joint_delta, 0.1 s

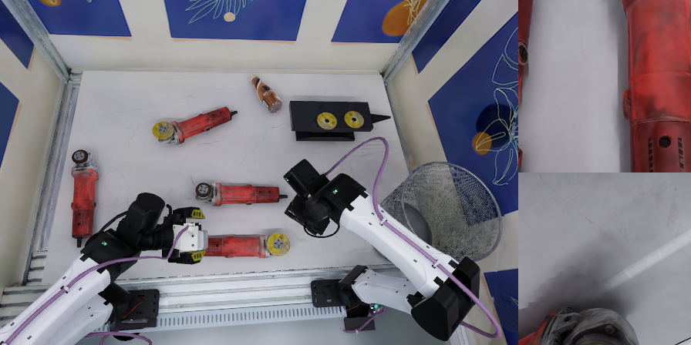R joints 37 75 60 -69 0 75, 184 -166 138, 8 7 -99, -60 -79 -11, 39. L joints -34 52 29 -25 33 50, 153 90 134, 15 -75 -64, -97 0 -23, 81. Camera -18 23 925, 39 -10 -91, -6 -99 9

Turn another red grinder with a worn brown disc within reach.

R463513544406508335501 L453720718352356510506
